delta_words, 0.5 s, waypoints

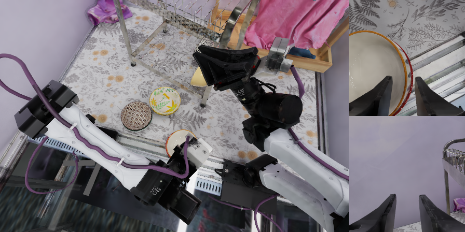R 64 318 298, -65 -58 49, 52 13 85, 24. L 55 585 127, 57 47 67, 74 5 -67, 23. Camera 705, 0 91 41, 100 0 0

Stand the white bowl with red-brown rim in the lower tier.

R tipaway 0 close 1 L right 9 down 12 away 5 tipright 1 open 1
